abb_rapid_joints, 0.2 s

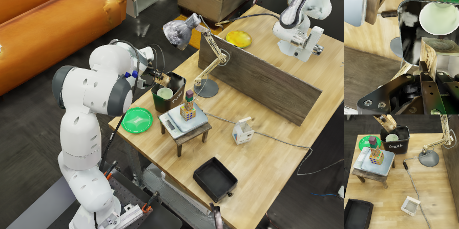R joints -14 12 37 -124 -68 143 70, 610 183 267, 55 -27 -79, 3 95 -30, 2. Camera -133 -480 1295, 47 37 -80, 62 -78 0
MoveAbsJ [-14.1,12.4,37.3,-124.5,-67.8,143.0,69.7], vmax, fine, tool0;
g_MoveTo 2.3;

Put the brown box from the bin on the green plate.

MoveAbsJ [-17.1,3.9,39.9,-129.3,-51.4,145.2,54.8], vmax, fine, tool0;
g_MoveTo 0.0;
